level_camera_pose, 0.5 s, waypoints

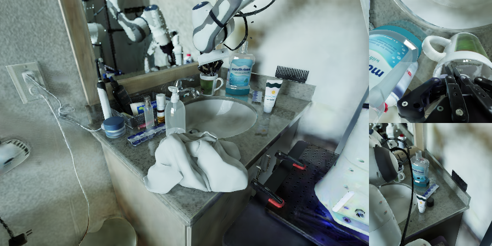R 145 288 972, 25 92 32, -96 27 -2, 7. Camera 382, 0 51 86, 100 0 0
R536572493525592532404527498007

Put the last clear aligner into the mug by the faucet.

R536572492523591533403525499018
